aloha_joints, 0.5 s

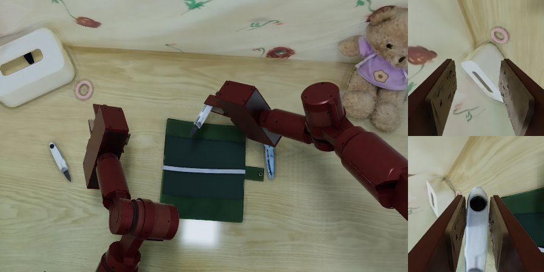R joints 23 106 105 47 -113 -27 164, 538 45 145, 29 70 -65, -35 -55 -76, 16. L joints 39 108 110 91 -136 86 84, 479 279 165, 69 38 -62, -72 27 -64, 30. Camera 281 37 1106, 19 2 -98, 11 -99 0
[0.685, 1.876, 1.928, 1.583, -2.369, 1.497, 1.472, 0.41, 0.400, 1.842, 1.826, 0.828, -1.977, -0.471, 2.854, 0.22]

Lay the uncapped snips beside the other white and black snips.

[0.888, 1.938, 2.195, 1.660, -2.355, 1.267, 0.640, 0.39, 0.400, 1.839, 1.822, 0.831, -1.981, -0.473, 2.861, 0.00]
